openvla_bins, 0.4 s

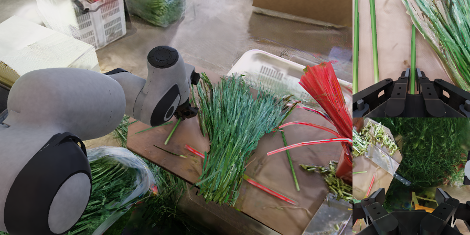R 322 181 438, 2 62 78, -11 78 -62, 85. L 13 -8 967, 13 39 91, 91 31 -26, 11. Camera 764, 0 -64 -77

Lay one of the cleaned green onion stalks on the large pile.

128 128 128 128 128 128 255 127 125 123 127 129 128 27
